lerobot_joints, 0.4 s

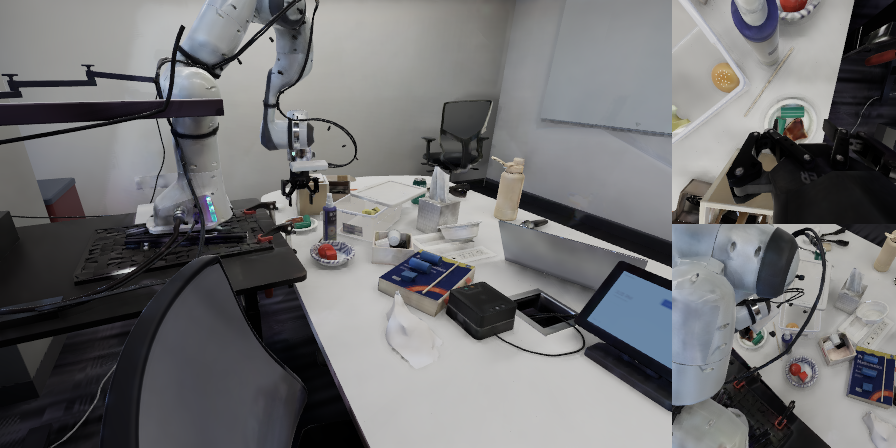R joints 12 35 15 -138 -48 163 -20, 356 236 112, -2 -9 -100, -100 0 2, 80. Camera -42 -1002 580, 37 84 -39, 92 -40 0
{"j1.pos": 11.6, "j2.pos": 35.2, "j3.pos": 15.0, "j4.pos": -138.3, "j5.pos": -48.0, "j6.pos": 163.1, "j7.pos": -19.6, "grip.pos": 91}

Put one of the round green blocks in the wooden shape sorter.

{"j1.pos": 13.9, "j2.pos": 37.3, "j3.pos": 12.5, "j4.pos": -137.1, "j5.pos": -50.6, "j6.pos": 166.0, "j7.pos": -17.6, "grip.pos": 90}
